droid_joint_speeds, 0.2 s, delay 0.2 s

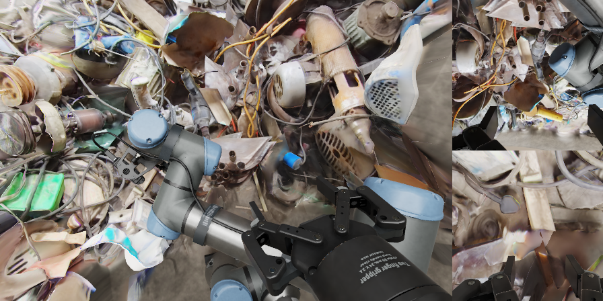R joints -32 -123 -75 -67 103 -70, 444 367 164, -15 19 -97, 78 62 0, 53. L joints -84 -63 -77 -101 91 177, 336 119 620, 48 8 -87, -15 99 0, 88. Camera 386 215 915, 7 -10 -99, -19 -98 9

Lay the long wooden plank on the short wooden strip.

[0.04, -0.16, -0.08, 0.22, -0.02, 0.00, 0.40, 0.00, 0.00, 0.00, 0.00, 0.00, 0.00, 0.00]
